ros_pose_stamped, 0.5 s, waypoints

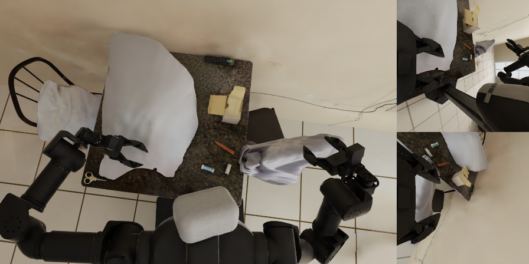R 375 -438 241, 74 33 -59, 39 -92 -3, 92. L 312 239 173, -22 -74 -64, -96 30 -1, 50. Camera 131 11 1278, 26 0 -97, 1 -100 0
right_pose: {position: {x: 0.3751, y: -0.4383, z: 0.2411}, orientation: {x: -0.876, y: -0.170, z: -0.440, w: 0.103}}
right_gripper: {position: 0.0924}
left_pose: {position: {x: 0.3116, y: 0.2391, z: 0.1730}, orientation: {x: 0.535, y: -0.730, z: 0.257, w: 0.339}}
left_gripper: {position: 0.0496}

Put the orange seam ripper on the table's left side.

left_pose: {position: {x: 0.3587, y: 0.0439, z: 0.1304}, orientation: {x: 0.479, y: -0.778, z: 0.213, w: 0.345}}
